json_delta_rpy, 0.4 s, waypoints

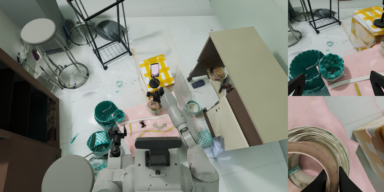R 654 -54 75, 5 30 -95, 98 -17 0, 17. L 372 252 242, 93 0 -36, -1 -100 -3, 89. Camera 54 50 1511, 41 0 -91, -3 -100 -1

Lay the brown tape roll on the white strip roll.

{"right": {"position": {"x": 0.4, "y": 1.1, "z": 0.0}, "rotation": {"roll": 0.1, "pitch": -0.1, "yaw": 0.0}, "grip": 0.36}, "left": {"position": {"x": -0.1, "y": -0.2, "z": -0.1}, "rotation": {"roll": -0.1, "pitch": 0.0, "yaw": 0.0}, "grip": 0.98}}
